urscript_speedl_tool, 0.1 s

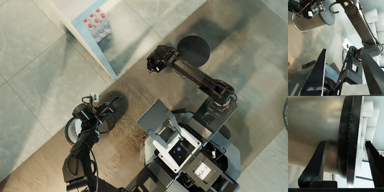R 227 1117 454, 76 26 59, 26 -96 10, 49. L -113 812 117, 65 29 71, 49 -86 -11, 42. Camera 1405, 0 99 15, 100 0 0

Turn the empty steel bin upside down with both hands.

speedl(in_tool([0.042, -0.013, -0.064, 0.29, -0.09, -0.04]), a=5) # right
rq_move(129) # right
speedl(in_tool([0.000, 0.000, 0.000, 0.00, 0.00, 0.00]), a=5) # left
rq_move(149) # left
